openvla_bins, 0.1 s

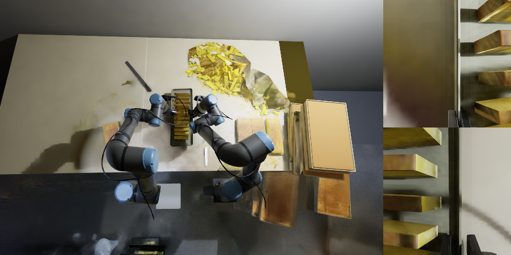R 7 -83 1598, -37 27 89, 93 9 35, 18. L -150 -84 1589, 22 27 94, 97 -7 -21, 5. Camera 1566, 6 -28 -96

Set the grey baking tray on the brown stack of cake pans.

128 128 128 128 128 128 52 128 128 128 128 128 128 1
